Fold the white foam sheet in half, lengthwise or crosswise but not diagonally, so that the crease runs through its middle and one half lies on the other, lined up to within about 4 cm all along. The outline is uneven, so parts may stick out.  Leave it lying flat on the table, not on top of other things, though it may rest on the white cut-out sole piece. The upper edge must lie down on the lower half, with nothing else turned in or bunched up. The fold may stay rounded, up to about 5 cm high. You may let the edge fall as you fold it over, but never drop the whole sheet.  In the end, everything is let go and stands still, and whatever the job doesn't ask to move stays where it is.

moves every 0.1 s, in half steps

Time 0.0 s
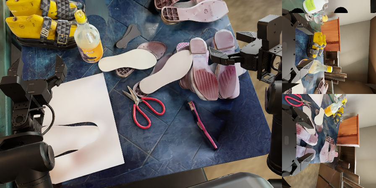C570 R566663356458559569586502551108e594653237 L421658343487524596599505513108e448658199

L501506493492508509472
L502510487481518520472
L500508484479522524476e413476492
L504504486479522524488e413470497
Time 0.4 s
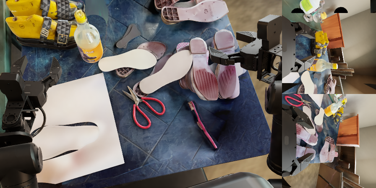C570 R566663356458559569586502551108e594653237 L421661341494535593598517500081e437655197

L504508486477522524500
L505506485480522525500
L503506485480520525500
L505510485479522524500
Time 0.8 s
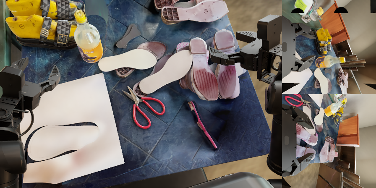C570 R566663356458559569586502551108e594653237 L421664337500548588594531484080e424649198

L505506488479522524500
L499508487479522524500
L504508486479522524500
L501510486478522526500
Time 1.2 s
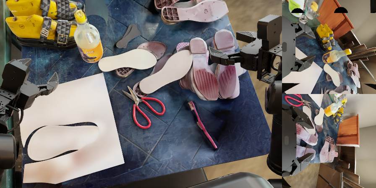C570 R566663356458559569586502551108e594653237 L422666334504561579584541464080e411640202

L504510486477522524500
L501510486479520524500
L501510486479520524500
L501512486477522524500
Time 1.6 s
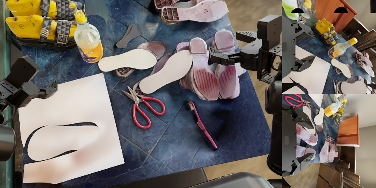C570 R566663356458559569586502551108e594653237 L422669331504574567570546445080e402629207

L501510486479522524500
L498512485479522524500
L500512484477522524500
L501512486477522524500
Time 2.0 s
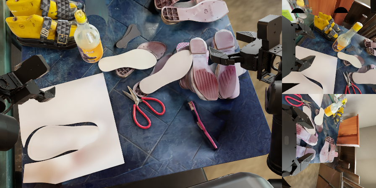C570 R566663356458559569586502551108e594653237 L423672327500585552549545426080e397620215

L500510488481520523500
L499510489484516521500
L500506491486514515500
L501508490486514515500
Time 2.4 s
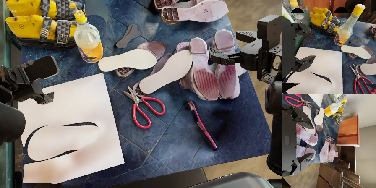C570 R566663356458559569586502551108e594653237 L422673324494591542535541416080e397615221

L500508491487514517500
L502508492486514515500
L501504497492508507500
hold
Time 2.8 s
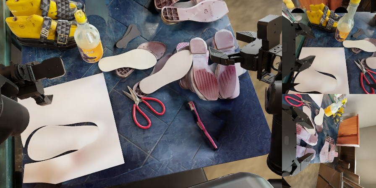C570 R566663356458559569586502551108e594653237 L422674323489593536525537411080e397614224

hold
hold
hold
L501526513487500498460
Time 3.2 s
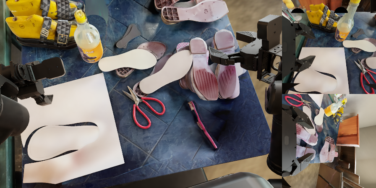C570 R566663356458559569586502551108e594653237 L422675323490593536525537411080e397614224

L503550526474500494460
L505560536470500492460
L498560538470498492473
L497558531474498494485
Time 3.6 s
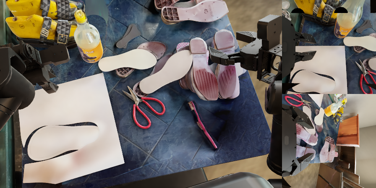C570 R566663356458559569586502551108e594653237 L424687329495599515526516405033e406615239

L498550524479498496493
L497542515482498496500
L499526510489500497500
L498520505493500499500
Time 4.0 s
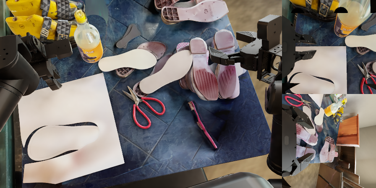C570 R566663356458559569586502551108e594653237 L424694332498600505527505404029e414616248

L498520501
L502522499495500498500
L500520500
L502518499
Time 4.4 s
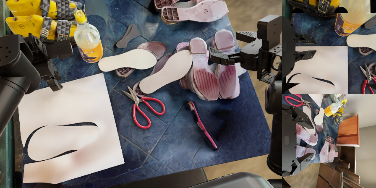C570 R566663356458559569586502551108e594653237 L423698332498600502527502404029e417616250

L503516501497500499500
L504518500
L502516499497500499500
L502508499
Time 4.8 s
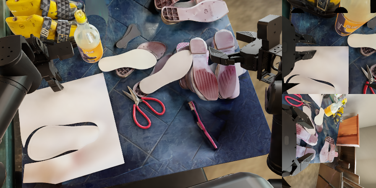C570 R566663356458559569586502551108e594653237 L423701332499600500527501404029e418617251

L502504499
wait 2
L504500500
L504500500
hold
L503502501500500500471
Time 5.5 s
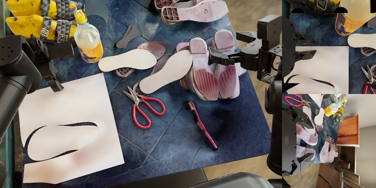C570 R566663356458559569586502551108e594653237 L423701332499600500527501404025e419617251

L503500501500500500471
L500500500500500500479
L499500498500500500492
L499500498500500500492
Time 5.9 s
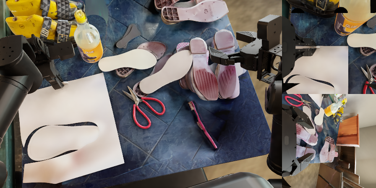C570 R566663356458559569586502551108e594653237 L424701333499600500527501404009e418617251

L497500499500500500492
L498500501
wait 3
L500466496515500505492
L502430492530500508492
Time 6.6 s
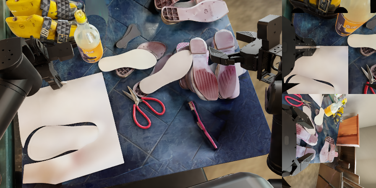C570 R566663356458559569586502551108e594653237 L423699332497600503528504404009e416617249

L512414481540502510492
L521414476540504510492
L526422465537506509492
L523424459538504511492
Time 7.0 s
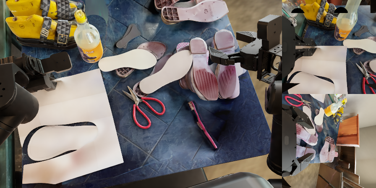C570 R566663356458559569586502551108e594653237 L424682328489595530526532409009e402617231

L524430449538502511492
L528436445537504509492
L529444438537504509492
L529450433537502509492
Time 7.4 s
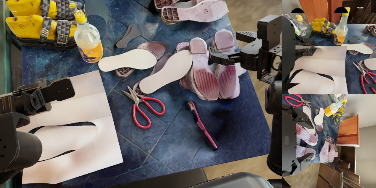C570 R566663356458559569586502551108e594653237 L427667317481579558522561424009e395615213

L530462428534502508492
L530472428532504507492
L524486445521504504492
L525494442519502505492
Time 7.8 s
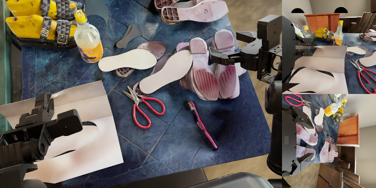C570 R566663356458559569586502551108e594653237 L430661305477563574517578440009e393614200

L522488437527500508492
L525506440516502505492e508512445
L523510439518502504492e512516440
L523508434526500506492
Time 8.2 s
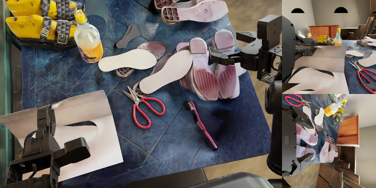C570 R566663356458559569586502551108e594653237 L434658295474545585512589456009e394616189

L519512441516500505492
L521524440513502502492
L519516436519500505492
L521526431514500504492e520506438
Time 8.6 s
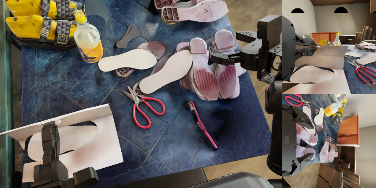C570 R566663356458559569586502551108e594653237 L437660284473532591508595469009e396616180

L523534434e520502443
L517538433
L519538432496500498492
L513530454
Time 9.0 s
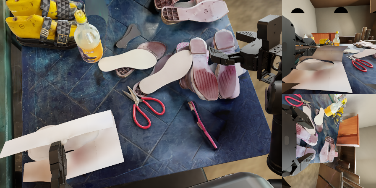C570 R566663356458559569586502551108e594653237 L441666272473530591508595471009e399616171

L511532459489500497492e511496471
L514538455485500497492e513496467
L518554442479500496492
L511536462486500496492
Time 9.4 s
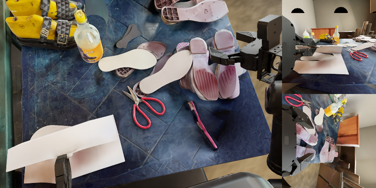C570 R566663356458559569586502551108e594653237 L444674262474541588510591461009e401615166

L511538466486500496492
L511550462484500495492
L512560456481500495492e513498474
L509540472488500495492e515498473
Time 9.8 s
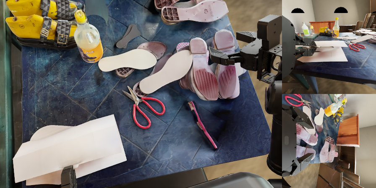C570 R566663356458559569586502551108e594653237 L446684255476551583513586451009e402615164

L504534482491498496492
L502534487489498497492
L501534490490500499492
L502526495495500498492
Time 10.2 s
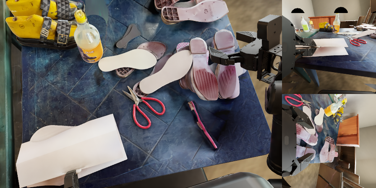C570 R566663356458559569586502551108e594653237 L446690252476557579515582445009e404615162

L502522495496500498492e510500485
L501514497497500499492e511500482
L499514494496500500492
L500514496
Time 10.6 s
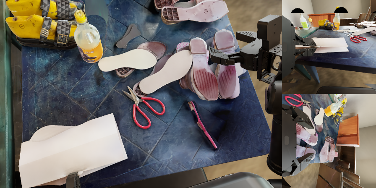C570 R566663356458559569586502551108e594653237 L447694251477559577515580443009e405616160

L501512497496500498492
L501512497
L500506500e509502488
Le509502488
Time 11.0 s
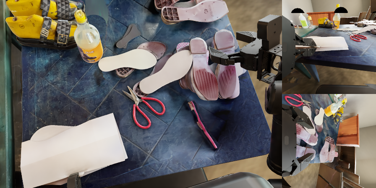C570 R566663356458559569586502551108e594653237 L447697250478561576516579441009e406616159

hold
hold
hold
hold
L500496500498500501522
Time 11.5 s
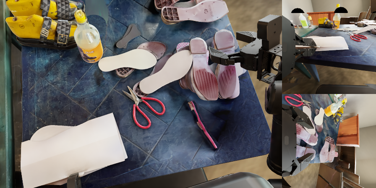C570 R566663356458559569586502551108e594653237 L447697250478561576516579441010e406616159

L500492500498500501522
L502478496500500500528
L504464491502500499518
L500444509507500501515
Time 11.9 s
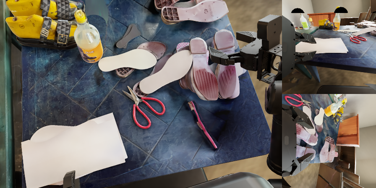C570 R566663356458559569586502551108e594653237 L446691250477560577515580442038e405614159

L494430531513500502509e498486492
L489422550516500505505e501492493
L484420557519500505500
L489450538513500502500
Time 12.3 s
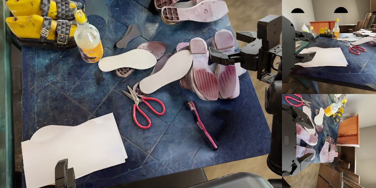C570 R566663356458559569586502551108e594653237 L445676259476551583513586451044e404613159

L495482515
hold
hold
hold
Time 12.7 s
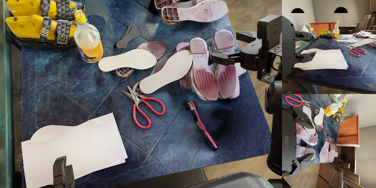C570 R566663356458559569586502551108e594653237 L444675260476550583513587452044e404612159

hold
hold
hold
hold
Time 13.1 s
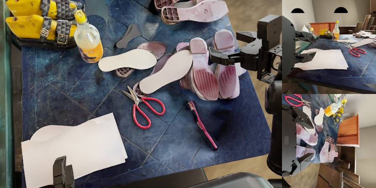C570 R566663356458559569586502551108e594653237 L444675260476550583513587452044e404612159

hold
hold
hold
hold
